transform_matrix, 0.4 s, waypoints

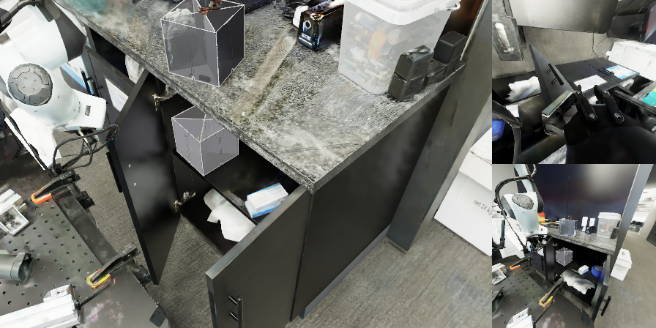R 434 253 325, 26 51 -82, -13 86 50, 36. Camera 261 -601 1028, 43 53 -73, 78 -62 0
matrix: -0.956 -0.128 0.263 0.434 0.026 0.859 0.512 0.253 -0.291 0.497 -0.818 0.325; gripper: 0.036

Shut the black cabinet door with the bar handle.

matrix: -0.964 -0.115 0.242 0.431 0.027 0.857 0.515 0.252 -0.266 0.503 -0.823 0.318
